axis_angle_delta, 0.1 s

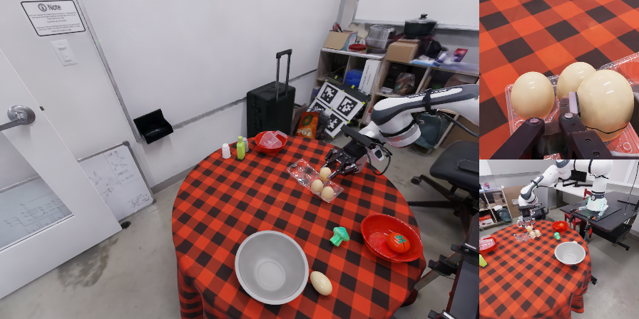R 603 -221 77, 29 79 -54, 94 -33 2, 43. Camera 365 443 674, 58 -51 -63, -69 -73 -5

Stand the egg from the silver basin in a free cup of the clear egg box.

position: 0.0 -0.2 -1.5; rotation: -0.45 0.89 0.04 1.5; gripper: 0.3
